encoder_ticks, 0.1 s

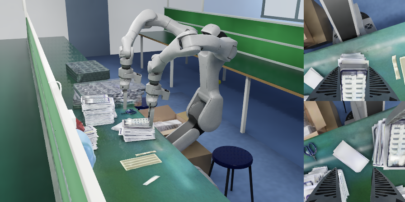R joints 40 -29 -141 -98 10 21 58, 490 -161 176, 4 -10 -99, 25 96 -9, 99. L joints -27 30 127 -119 12 -16 -51, 383 18 117, 7 -10 -99, 24 97 -8, 78. Camera 945 1632 867, -31 -89 -34, -94 33 0
2502,1715,444,929,2165,2292,2706,99,1738,2384,3493,697,2180,1864,1468,78

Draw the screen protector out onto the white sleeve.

2505,1712,444,926,2162,2295,2703,100,1747,2385,3491,703,2192,1866,1471,93
